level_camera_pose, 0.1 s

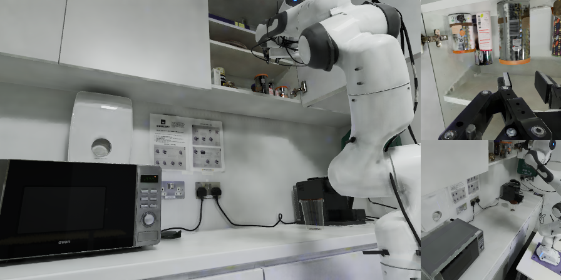R 332 -678 1080, -1 10 100, -100 -3 0, 35. Camera 119, 1 -26 97, 100 4 0
R583331520499510600400497500035

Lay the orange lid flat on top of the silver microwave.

R579332520495513599400500495035
